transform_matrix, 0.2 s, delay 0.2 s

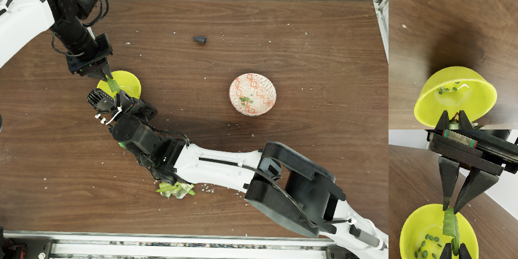R 358 167 86, 85 46 -23, 52 -71 48, 6. L 414 211 84, -10 -25 -96, 41 -89 18, 9. Camera 31 -19 726, 36 2 -93, 3 -100 -1
right matrix: -0.058 0.515 0.855 0.358 0.529 -0.711 0.464 0.167 0.847 0.479 -0.231 0.086; gripper: 0.006
left matrix: 0.904 0.415 -0.102 0.414 0.381 -0.891 -0.247 0.211 -0.194 0.185 -0.964 0.084; gripper: 0.009

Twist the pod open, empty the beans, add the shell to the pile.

right matrix: -0.061 0.528 0.847 0.358 0.518 -0.709 0.479 0.168 0.853 0.468 -0.230 0.089; gripper: 0.003
left matrix: 0.905 0.414 -0.094 0.414 0.382 -0.891 -0.246 0.213 -0.186 0.186 -0.965 0.085; gripper: 0.036
